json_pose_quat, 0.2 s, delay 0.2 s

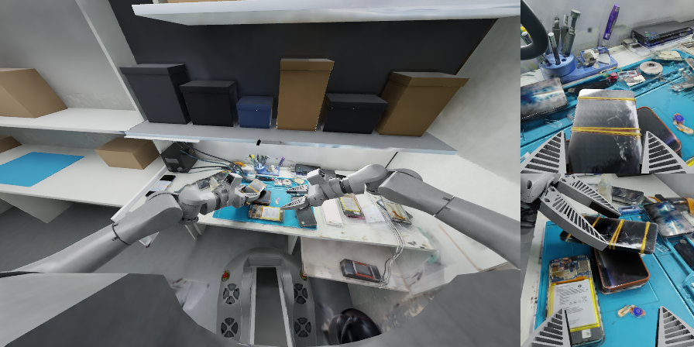R 315 -96 56, 26 73 -63, 94 -34 0, 90. L 369 72 52, 67 -46 -58, -60 -80 -5, 77. Base. Camera -108 25 590, 75 0 -66, 0 -100 -1
{"right": {"position": [0.315, -0.096, 0.056], "rotation": [0.248, -0.739, -0.518, -0.353], "gripper": 0.090}, "left": {"position": [0.369, 0.072, 0.052], "rotation": [0.123, 0.839, -0.290, 0.443], "gripper": 0.077}, "base": [0.000, 0.000, 0.000]}

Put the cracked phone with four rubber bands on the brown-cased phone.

{"right": {"rotation": [0.248, -0.739, -0.518, -0.352], "gripper": 0.091}, "left": {"position": [0.376, 0.064, 0.039], "rotation": [0.123, 0.839, -0.294, 0.442], "gripper": 0.063}}
